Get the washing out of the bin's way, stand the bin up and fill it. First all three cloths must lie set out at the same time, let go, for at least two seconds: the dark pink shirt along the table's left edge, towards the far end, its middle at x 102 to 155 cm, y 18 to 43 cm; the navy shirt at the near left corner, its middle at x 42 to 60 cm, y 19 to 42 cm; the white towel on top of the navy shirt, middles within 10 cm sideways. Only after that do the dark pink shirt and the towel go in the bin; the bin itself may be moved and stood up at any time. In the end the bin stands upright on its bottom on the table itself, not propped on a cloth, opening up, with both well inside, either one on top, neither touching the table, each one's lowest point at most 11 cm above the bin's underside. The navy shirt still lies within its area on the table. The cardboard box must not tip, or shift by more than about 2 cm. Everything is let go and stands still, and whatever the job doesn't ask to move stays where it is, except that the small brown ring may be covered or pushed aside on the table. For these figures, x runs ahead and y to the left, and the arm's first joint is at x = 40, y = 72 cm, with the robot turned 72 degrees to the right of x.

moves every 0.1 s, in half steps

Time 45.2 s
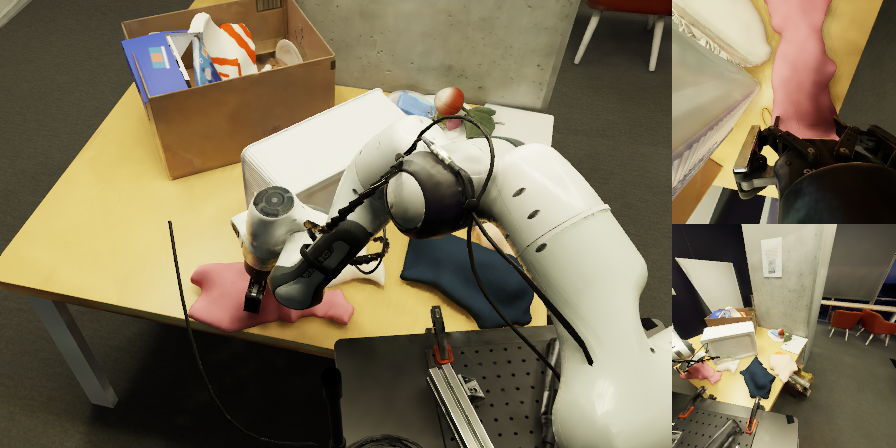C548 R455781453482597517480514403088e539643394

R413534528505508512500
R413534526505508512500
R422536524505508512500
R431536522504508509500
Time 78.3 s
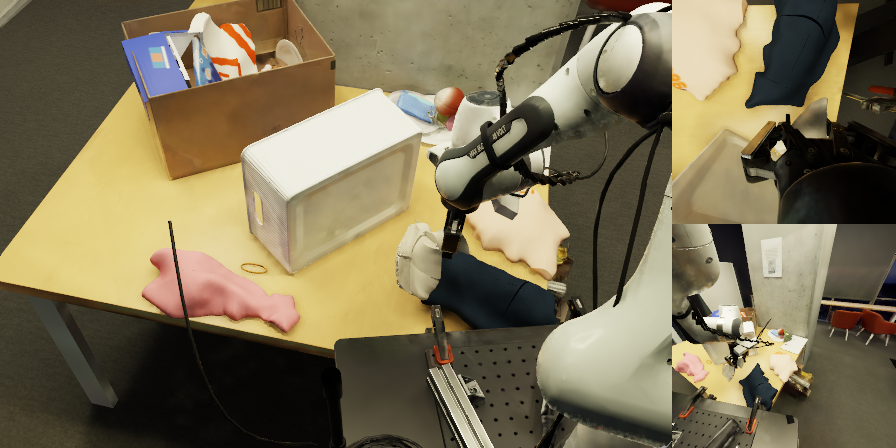C548 R555749457494600493474492404055e593599388

R550482436496474507490
R557484435496474509490
R560484432496472509490
R565484425496468509490
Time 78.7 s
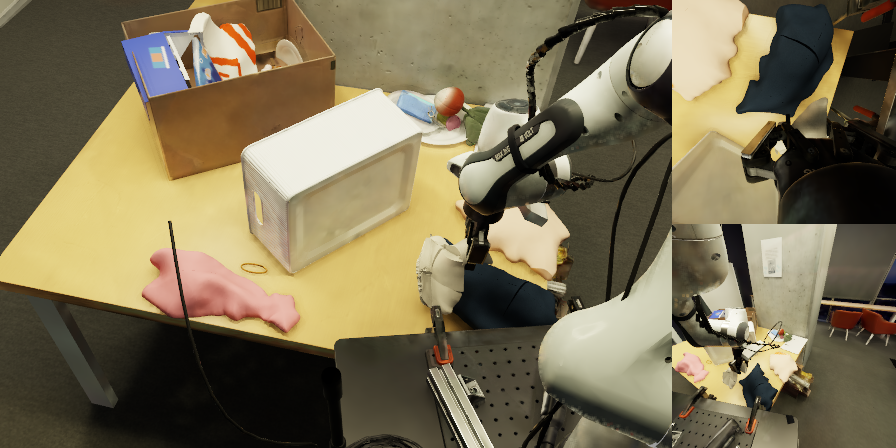C548 R565749449491599489489488401055e601598384

R552484436496476507490
R558486440496476507490
R562490441496474507490
R561492445496476507490
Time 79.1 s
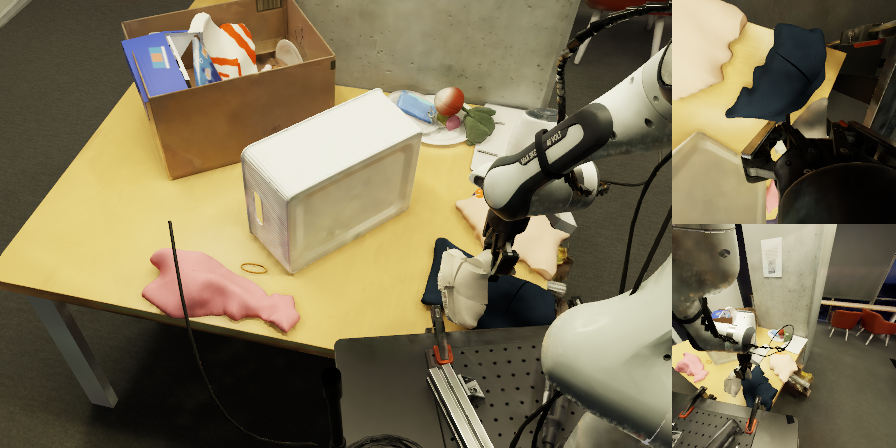C548 R574750442488598486501486401055e608597381

R567498454497480505490
R570504465497484503490
R566512481498488501490
R565522493496490499490
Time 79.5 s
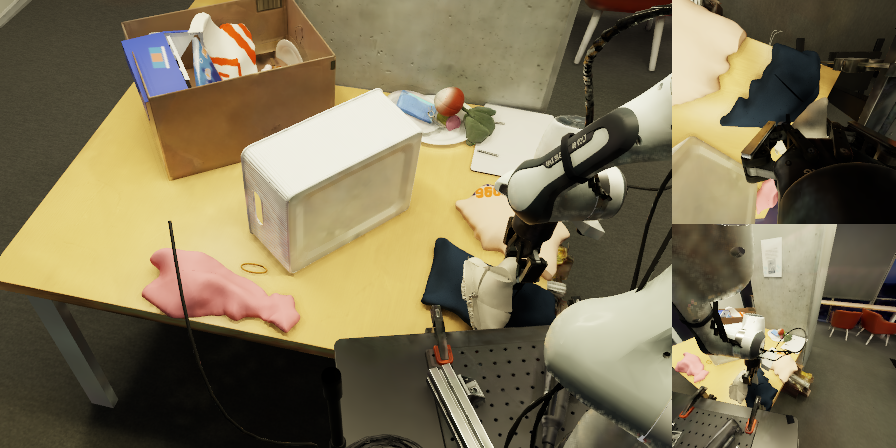C548 R584751439486598485507486401055e613597378

R556528505496492499490
R550532516498494500490
R544532523
R541534524
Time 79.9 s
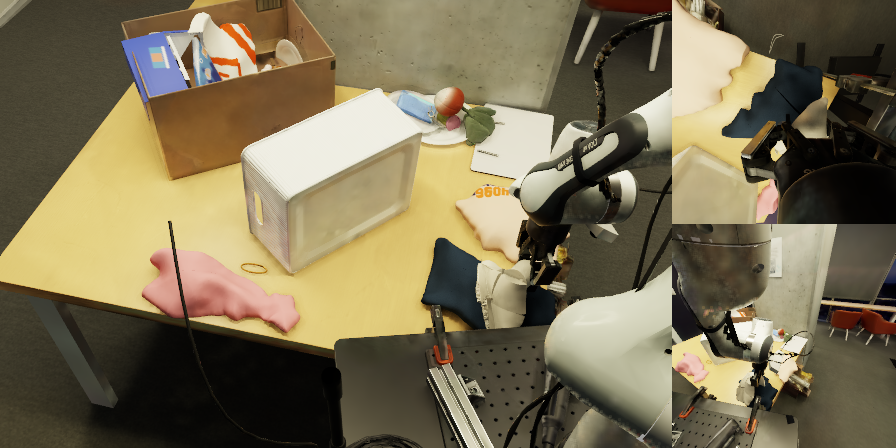C548 R592756441487598485508486401055e616601380

R531524518
R527522515
R523518514496494499490
R523516514496494499490
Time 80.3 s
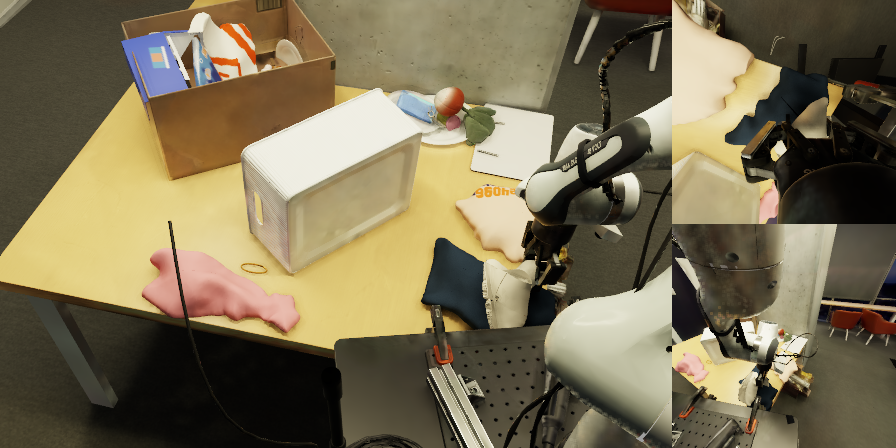C548 R596759444486598485508486401055e618604382

R522514511
R520514511
R519512509
R517512506
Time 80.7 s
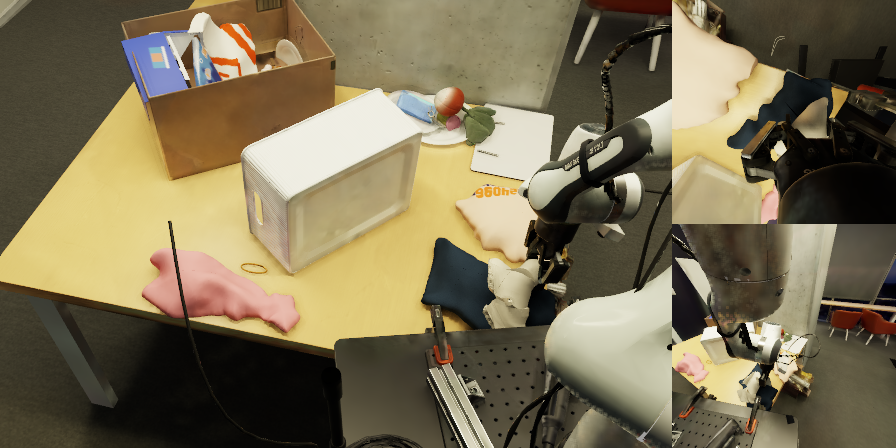C548 R598761446486598484508485401055e619607383

R517512506
R517510506
R514508503
R510506500
